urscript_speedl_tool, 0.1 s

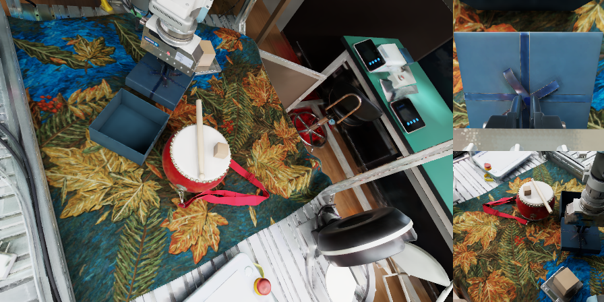R 54 575 512, 0 100 0, -94 0 35, 9. Camera 668, 36 83 43, 92 -40 0

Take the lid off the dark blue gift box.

speedl(in_tool([-0.001, 0.000, 0.052, 0.00, 0.00, 0.00]), a=5)
rq_move(255)
